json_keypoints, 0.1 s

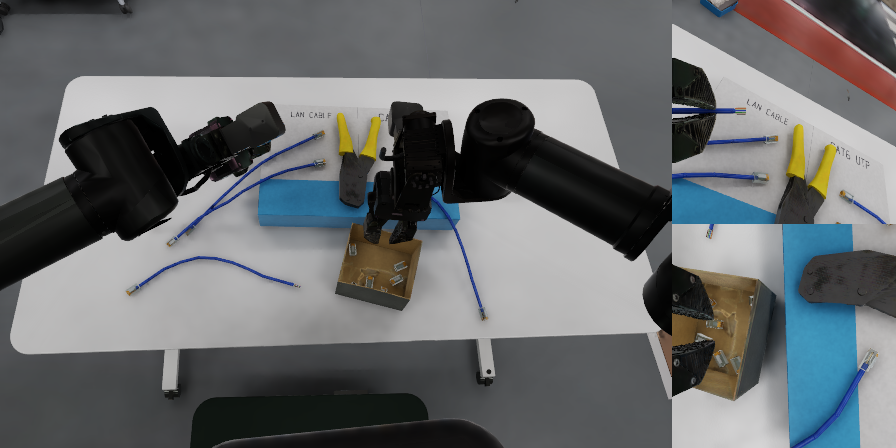R 428 -117 110, -9 3 -100, -6 -100 -2, 20. L 610 92 153, 65 -36 -67, -75 -45 -49, 4. Camera 131 20 862, 40 -7 -92, -2 -100 6
{"right": {"points": [438.7, -120.9, 229.1, 429.2, -97.5, 110.1, 426.9, -137.3, 109.2]}, "left": {"points": [531.6, 135.3, 233.6, 600.5, 86.9, 147.2, 618.7, 97.9, 159.1]}}

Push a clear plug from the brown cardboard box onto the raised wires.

{"right": {"points": [435.6, -119.0, 229.2, 423.9, -95.7, 110.3, 420.2, -136.1, 109.7]}, "left": {"points": [531.8, 129.0, 237.9, 602.4, 80.9, 153.1, 617.4, 89.6, 163.0]}}
